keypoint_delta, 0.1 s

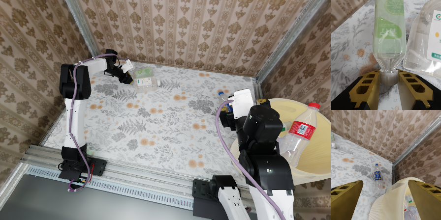R 262 429 289, 27 34 90, 86 -50 -7, 93. L -223 727 705, 54 79 28, 48 -1 -88, 30. Camera 751, 0 84 54, 100 0 0

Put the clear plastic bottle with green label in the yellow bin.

R493512509502491508495463507 L495456489487498525517498473
